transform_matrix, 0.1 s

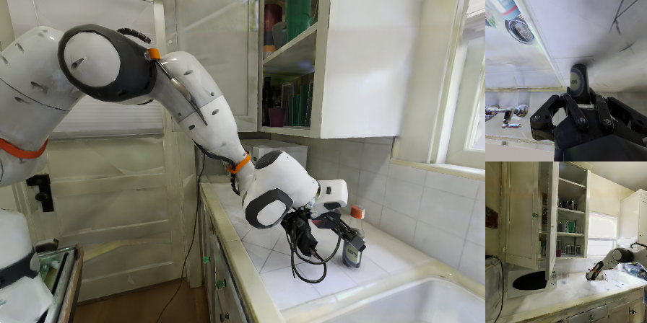R 729 -352 74, 66 -30 -69, 43 90 1, 47. Camera 209 -572 390, 56 80 -20, 82 -57 0
matrix: -0.615 0.429 0.662 0.729 0.303 0.903 -0.304 -0.352 -0.728 0.013 -0.686 0.074; gripper: 0.047

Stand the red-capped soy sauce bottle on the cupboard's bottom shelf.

matrix: -0.610 0.429 0.667 0.738 0.291 0.903 -0.315 -0.355 -0.737 0.002 -0.676 0.070; gripper: 0.007
